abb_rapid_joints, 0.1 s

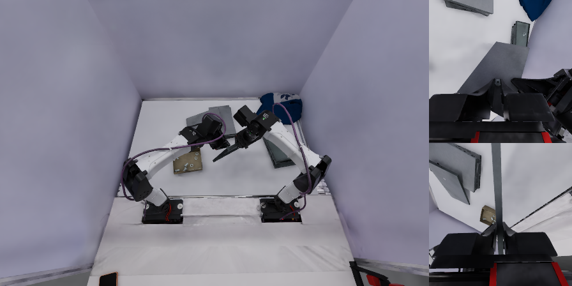R joints 41 91 98 -82 9 100, 246 -82 243, 29 5 -96, -82 -50 -28, 13. L joints -47 87 79 -39 3 -68, 253 -24 228, 42 -53 -73, 19 -74 65, 15. Camera -167 40 969, 50 -1 -87, -1 -100 0
T_ROB_R: MoveAbsJ [40.7,90.7,98.0,-82.2,9.4,99.5], vmax, fine, tool0;
T_ROB_R: g_MoveTo 13.4;
T_ROB_L: MoveAbsJ [-47.0,86.9,78.9,-39.3,2.9,-68.2], vmax, fine, tool0;
T_ROB_L: g_MoveTo 15.2;

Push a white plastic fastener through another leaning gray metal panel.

T_ROB_R: MoveAbsJ [40.6,90.9,98.8,-81.1,8.2,99.2], vmax, fine, tool0;
T_ROB_R: g_MoveTo 0.0;
T_ROB_L: MoveAbsJ [-47.2,86.8,78.4,-39.7,2.4,-68.4], vmax, fine, tool0;
T_ROB_L: g_MoveTo 0.0;
